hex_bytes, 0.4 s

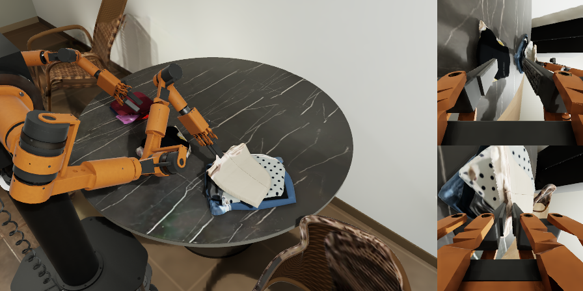R -1 886 918, 58 76 -28, 56 -63 -54, 9. L -337 881 1201, 78 49 -38, 41 -87 -28, 44. Camera 1053, 0 68 74, 100 0 0

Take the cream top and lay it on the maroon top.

8148DE78E78E8027E3FFF8008008008008008005C8
